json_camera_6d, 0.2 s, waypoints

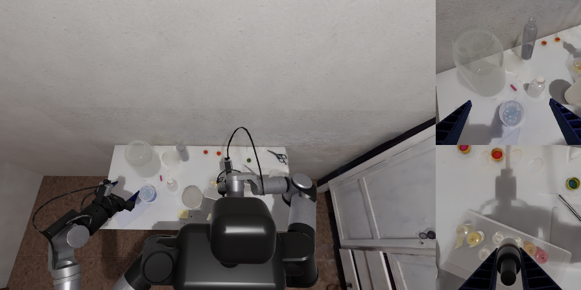R 56 179 1118, -6 -2 100, 99 -15 6, 28. L -384 180 922, 31 -46 83, 92 36 -15, 103. Camera 1208, 0 -40 -92
{"right": {"position": [0.056, 0.179, 1.118], "rotation": [-0.145, -0.989, -0.033, 0.988, -0.146, 0.058], "gripper": 0.028}, "left": {"position": [-0.384, 0.180, 0.922], "rotation": [0.228, -0.816, -0.531, 0.922, 0.356, -0.152], "gripper": 0.103}}

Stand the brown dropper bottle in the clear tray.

{"right": {"position": [0.054, 0.211, 1.110], "rotation": [-0.149, -0.988, -0.031, 0.987, -0.151, 0.063], "gripper": 0.013}, "left": {"position": [-0.384, 0.180, 0.922], "rotation": [0.228, -0.816, -0.531, 0.922, 0.356, -0.152], "gripper": 0.103}}
